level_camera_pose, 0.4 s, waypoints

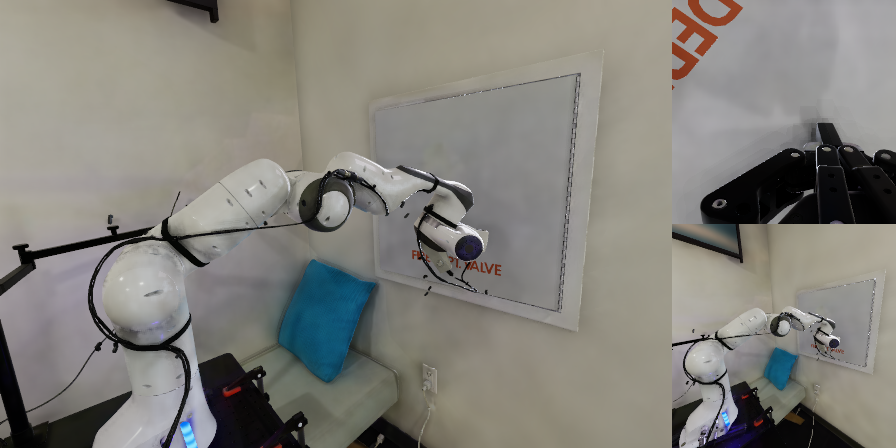R 374 262 1120, 16 8 98, -54 -83 15, 0. Camera 519, -1 20 98, 100 6 0
R594566530516508598446417515000

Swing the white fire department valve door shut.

R595566532516508598445418516000
